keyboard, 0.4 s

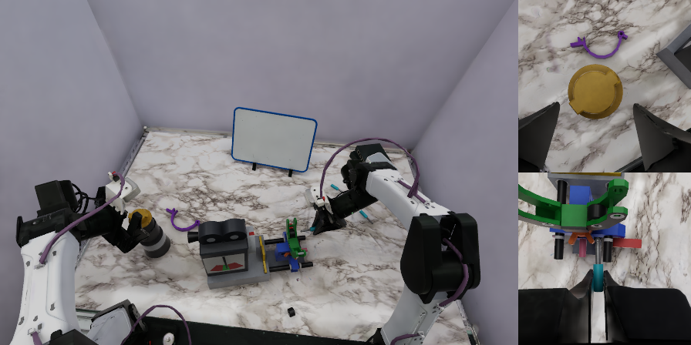R 183 694 362, -74 65 -17, -22 1 98, 10. L -306 636 337, 45 63 63, 81 1 -59, 86. Camera 810, 2 78 63, 100 -3 0

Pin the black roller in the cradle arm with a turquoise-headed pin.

R> a5 s3 e3 x10 L> d1 r1 w1
